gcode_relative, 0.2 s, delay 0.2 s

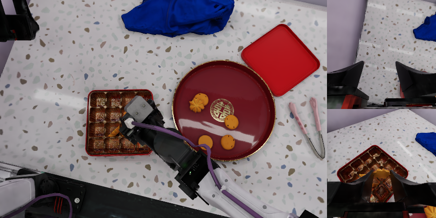R 249 127 105, 48 83 -27, 87 -50 0, 47. L 371 416 219, 68 15 -72, 22 -98 0, 89. Camera 145 19 735, 21 4 -98, 22 -97 1

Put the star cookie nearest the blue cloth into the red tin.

T1 G91 G1 X-1.2 Y1.4 Z-5.5 A0.0 B0.0 C0.0 S31.0
